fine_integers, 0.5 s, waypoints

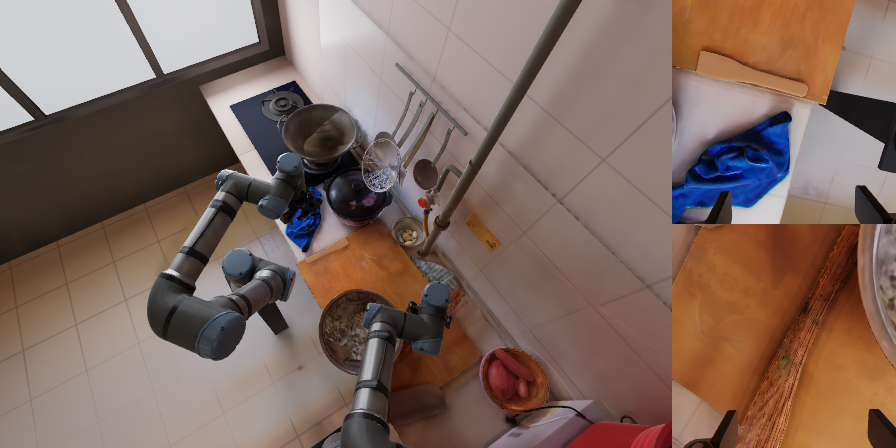R 477 -149 175, 12 -8 -99, -53 84 -13, 87. L 271 390 300, -1 0 -100, -97 -25 1, 85. Camera 58 -215 1419, 25 40 -88, 85 -52 0
47748,-14924,17519,-8581,29220,-1671,8749,27123,39049,30006,24819,-19202,-84,8467

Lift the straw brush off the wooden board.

48033,-17047,9434,-2027,31360,-30,8755,27141,39079,30024,24838,-19206,-85,8502
